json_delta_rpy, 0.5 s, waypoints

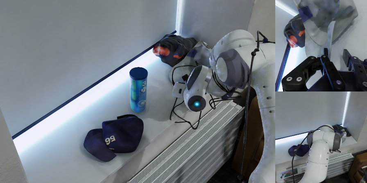R 712 -293 50, 69 -56 -45, -65 -21 -73, 36. Camera -168 588 1081, 63 -41 -66, -55 -84 0

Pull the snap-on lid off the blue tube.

{"arm": {"position": {"x": 0.3, "y": 1.2, "z": 3.8}, "rotation": {"roll": 0.3, "pitch": 0.1, "yaw": 0.3}, "grip": 0.40}}
